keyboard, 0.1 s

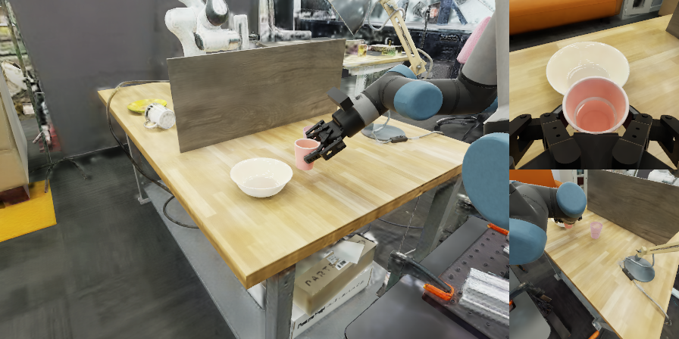R 125 356 712, -78 61 -11, -15 0 99, 53. Camera 441, -1 49 87, 100 2 0

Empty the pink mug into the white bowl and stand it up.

> r5 l1 x40
